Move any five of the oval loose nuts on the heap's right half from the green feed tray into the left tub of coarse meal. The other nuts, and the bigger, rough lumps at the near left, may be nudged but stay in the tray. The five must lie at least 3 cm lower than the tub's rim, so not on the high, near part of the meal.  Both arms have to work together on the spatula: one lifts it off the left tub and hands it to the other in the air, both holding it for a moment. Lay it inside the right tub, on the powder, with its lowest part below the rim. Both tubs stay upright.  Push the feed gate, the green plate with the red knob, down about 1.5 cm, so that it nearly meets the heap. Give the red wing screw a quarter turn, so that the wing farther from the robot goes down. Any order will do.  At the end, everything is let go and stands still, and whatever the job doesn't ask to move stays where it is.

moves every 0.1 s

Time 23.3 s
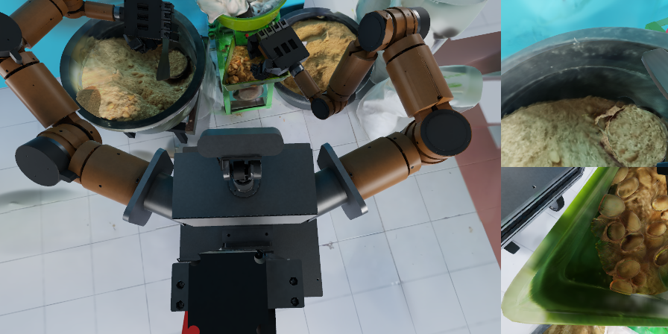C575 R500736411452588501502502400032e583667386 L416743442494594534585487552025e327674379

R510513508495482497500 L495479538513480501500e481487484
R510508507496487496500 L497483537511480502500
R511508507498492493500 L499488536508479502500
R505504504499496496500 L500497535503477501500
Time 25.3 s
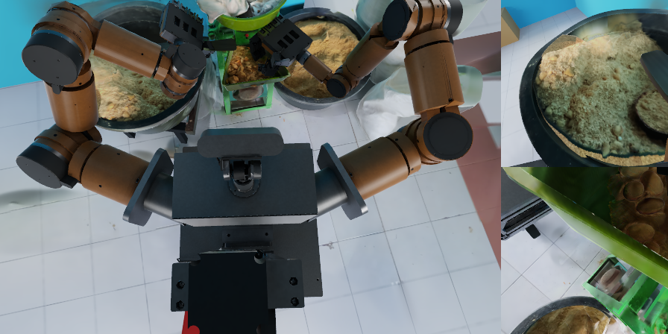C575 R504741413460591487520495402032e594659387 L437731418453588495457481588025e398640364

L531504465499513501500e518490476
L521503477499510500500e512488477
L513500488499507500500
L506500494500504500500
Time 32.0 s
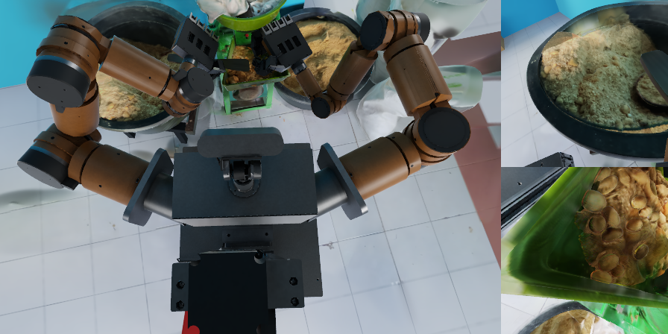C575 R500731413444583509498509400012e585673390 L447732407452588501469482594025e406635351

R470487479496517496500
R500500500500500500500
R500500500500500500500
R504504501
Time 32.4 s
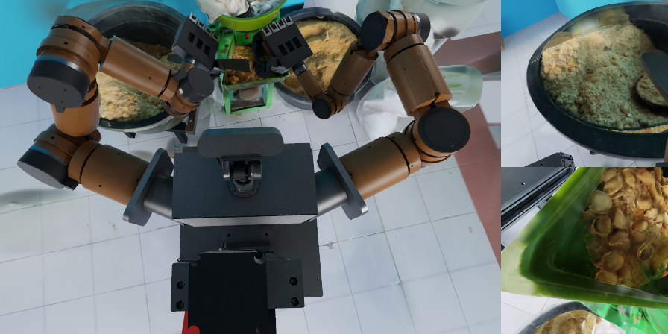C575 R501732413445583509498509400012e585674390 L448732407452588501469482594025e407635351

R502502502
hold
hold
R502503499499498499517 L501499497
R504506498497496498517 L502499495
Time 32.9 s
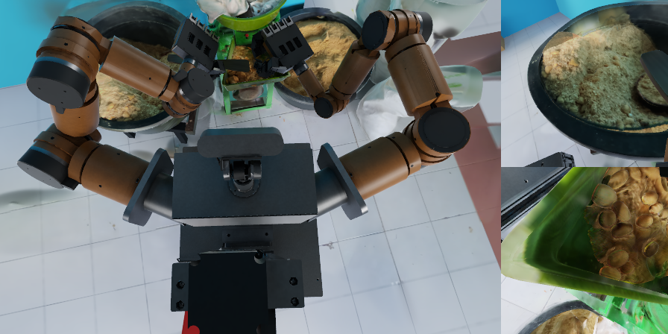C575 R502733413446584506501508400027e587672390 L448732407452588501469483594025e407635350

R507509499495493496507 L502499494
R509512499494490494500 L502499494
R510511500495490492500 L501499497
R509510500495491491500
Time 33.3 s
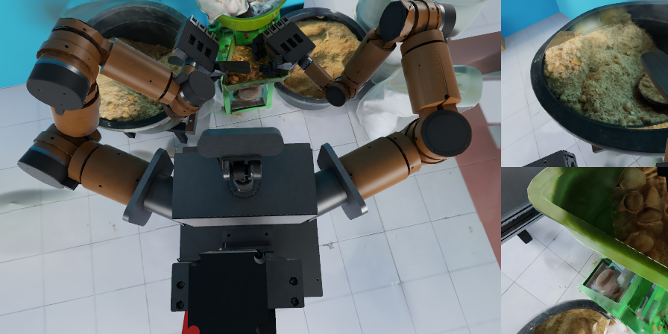C575 R505738412454589492514499401032e595665390 L448731405452588501469482594025e407634349

R506506501496493492500
R504503502498494492500
R502501501499497496500
R500498502 Le500498496
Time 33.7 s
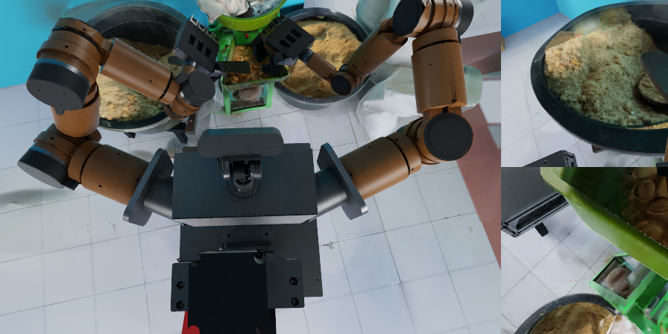C575 R506740412465592485522493403032e600658388 L448731405452588501469483594025e407634349

Le500498496
hold
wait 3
R500501501
R499501501501499500500
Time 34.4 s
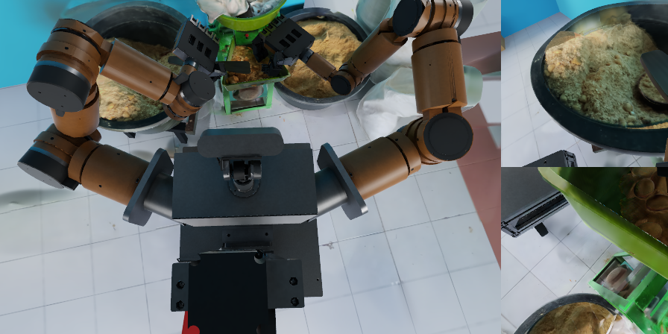C575 R506740412464592485522493403032e600658388 L448731405452588501469482594025e408634348

R499501501
R499501502501499501500
R499501502
R499501502
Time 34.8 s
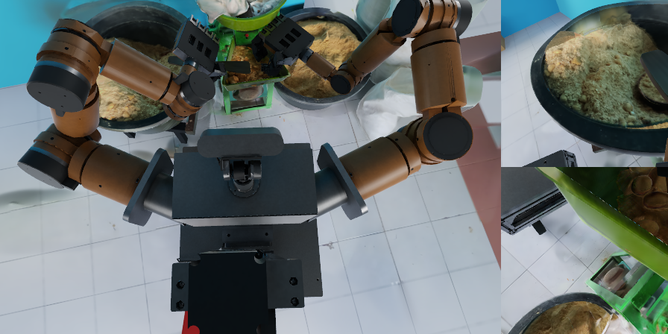C575 R506741413464592486524495403032e600659389 L448731405452588501469482594025e408634348

R499501502500499501500
R499501502
R500501503501500501500
R499501503
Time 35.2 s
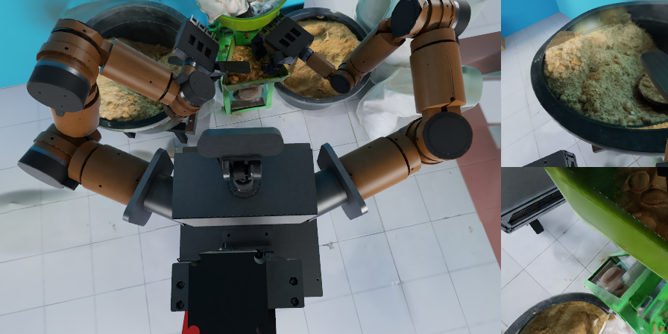C575 R505741414462592486524496403032e600660389 L448731405452588501469482594025e408634348

R499501502501499500500
R499501501
R499501502
R499501502501499501500
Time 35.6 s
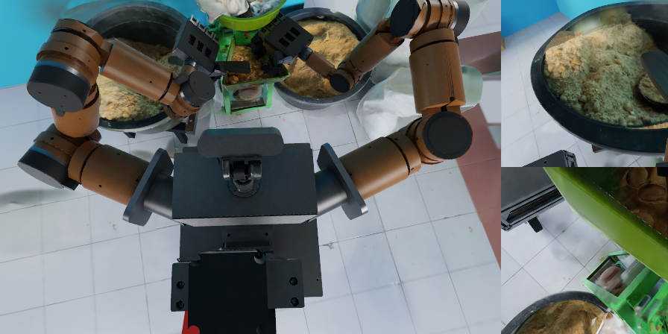C575 R505741415462592487526497403032e600660390 L448731405452588501469483594025e408634348

R499501502
R500501502
R499501502500499501500
R499501502
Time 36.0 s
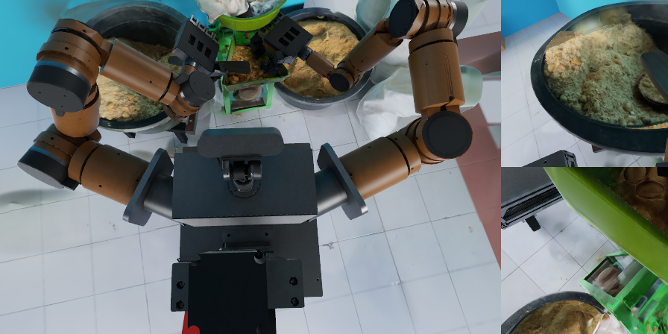C575 R504741416461591487527498404032e600662390 L448731405452588501469483594025e408634348

R500501502501500501500
R499501502501499501500
R499502502
R500502502500498500500
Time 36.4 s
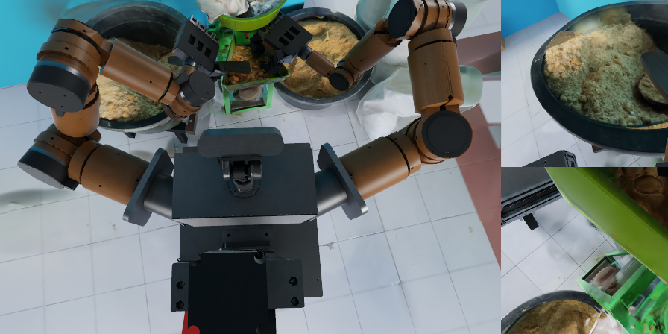C575 R504742417460591487528499404032e600663391 L448731405452588501469483594025e408634348

R500502502
R500502503500498500500
R500502501
R500500500
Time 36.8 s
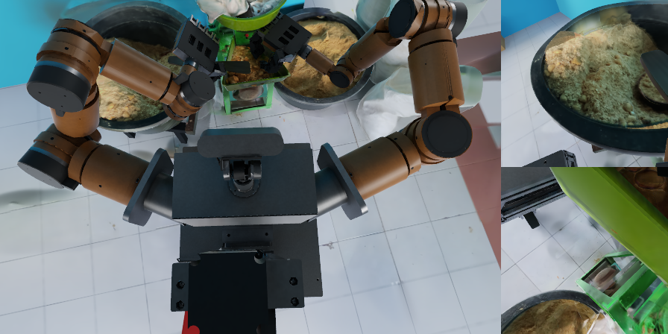C575 R504742417460591486531498405032e600663391 L448731405452588501469483594025e408634348

R500500500
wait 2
R500501501499498502500
R501502501499495503500
R502502502499495503500
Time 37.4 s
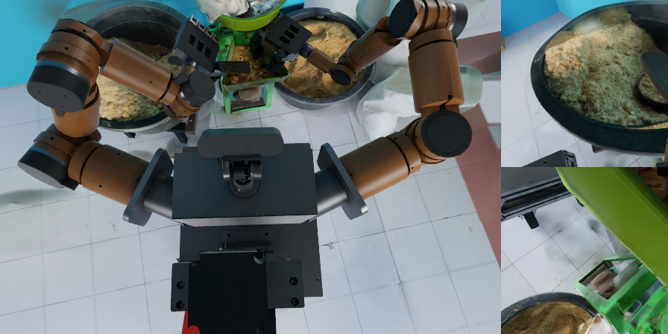C575 R504743417458589482536498407032e601664392 L448731405452588501469483594025e408634348

R501502503499497502500
R501502503500497501500
R500501502500496502500
R500502502499496503500
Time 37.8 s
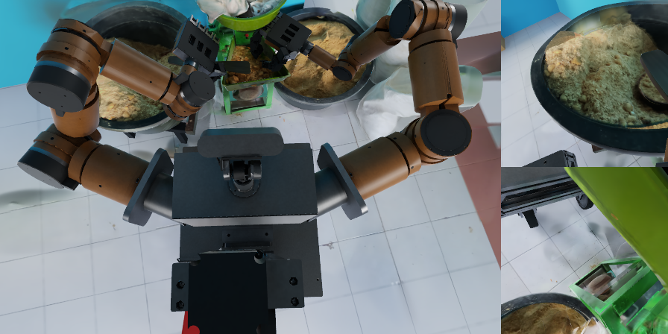C575 R504743418457588479540498408032e602666393 L448731405452588501469483594025e408634348

R501502502499496503500
R501502502
R500502501
R500502500
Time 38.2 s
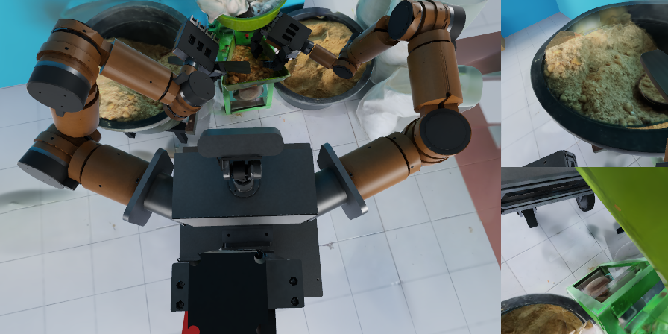C575 R504744418455586477543498410032e602668394 L448731405452588501469483594025e408634348

R500503500500500499500
hold
hold
R500502500501500499500
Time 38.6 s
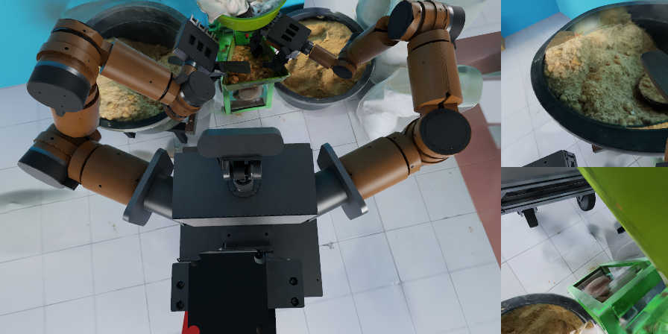C575 R504744418456587477543498410031e602668394 L448731405452588501469483594025e408634348

R500502500
R500500500
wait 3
R500500499500500500493
R500500499500500500493
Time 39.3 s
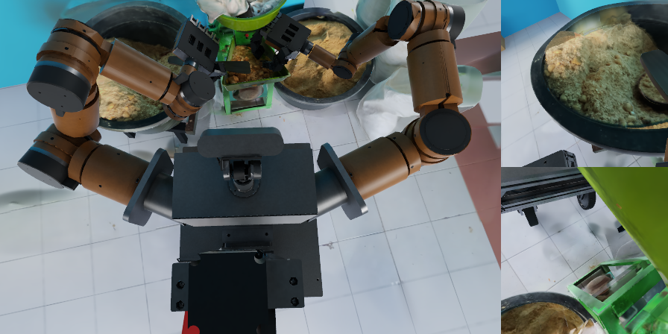C575 R504745418456587478543499410024e602668393 L448731405452588501469483594025e408634348

R500500499
R499500498
R499500497
R499500498
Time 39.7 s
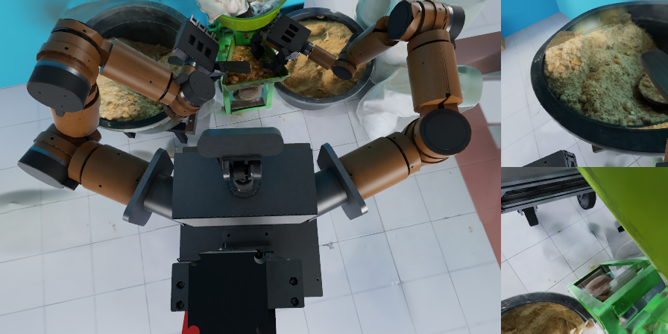C575 R504745418456587478543499410024e602668393 L448731405452588501469483594025e408634348

R499500498
R500500500
R500500500
hold
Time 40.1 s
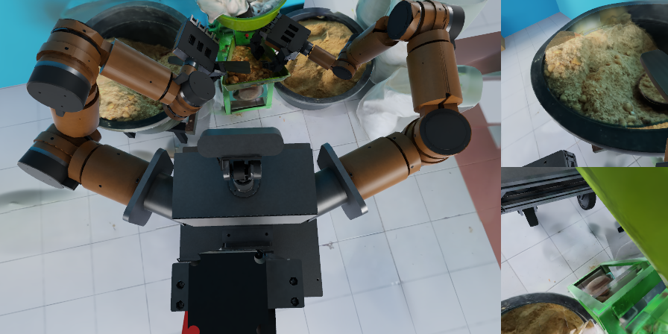C575 R504745418456587478543499410024e602668393 L448731405452588501469483594025e408634348

hold
R499500500500500500491
R499500501500500500491
R500500501
R500501502
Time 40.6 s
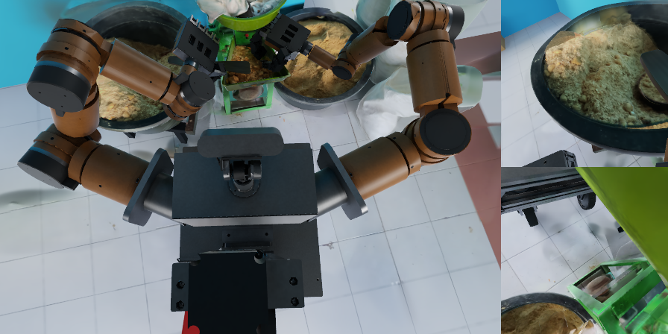C575 R504745418456587478543499410015e602668393 L448731405452588501469483594025e408634348

R499501502
R499499501
R500498500
R500498499
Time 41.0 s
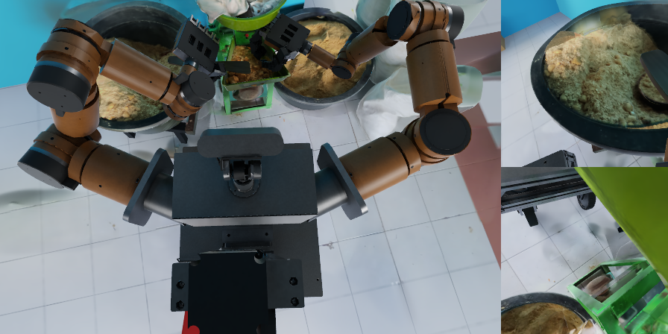C575 R503745418457587478543499410015e601668393 L448731405452588501469483594025e408634348

R500498499
R500498499
R500498498
R500498498
